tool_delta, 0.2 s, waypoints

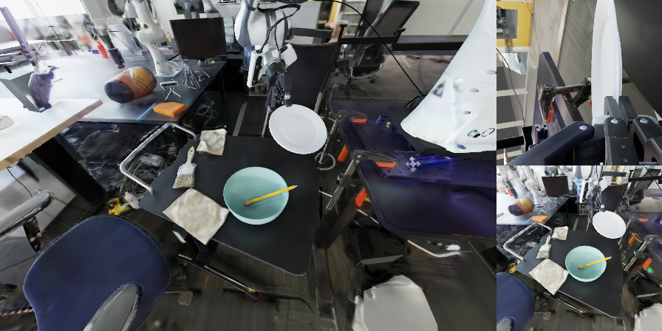R 131 269 575, 21 40 -89, -14 92 37, 4. Camera 437, -1 70 71, 100 2 0

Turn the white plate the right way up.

R514531537492501507496
